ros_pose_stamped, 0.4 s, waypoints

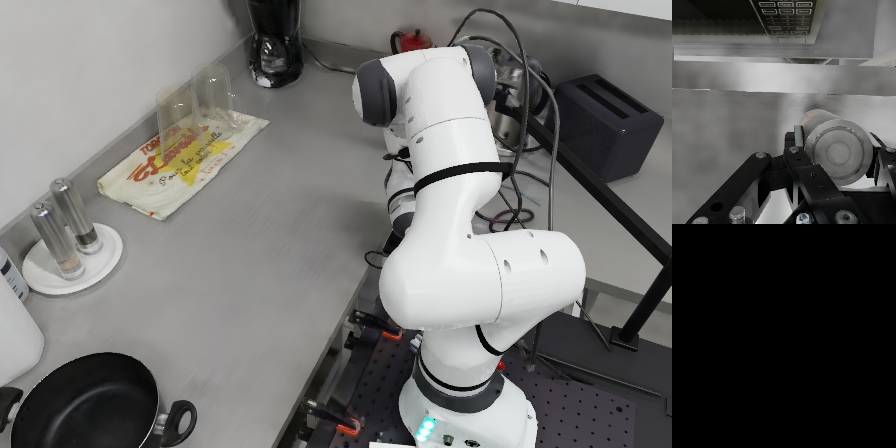R 177 -401 -105, 26 5 -96, 2 -100 -5, 41. Camera -7 456 984, 29 -64 -71, -91 -41 0
pose: {position: {x: 0.1773, y: -0.4012, z: -0.1047}, orientation: {x: -0.991, y: -0.005, z: -0.130, w: 0.027}}
gripper: {position: 0.0409}

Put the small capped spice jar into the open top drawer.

pose: {position: {x: 0.1831, y: -0.4014, z: -0.1169}, orientation: {x: -0.991, y: 0.004, z: -0.130, w: 0.000}}
gripper: {position: 0.0013}
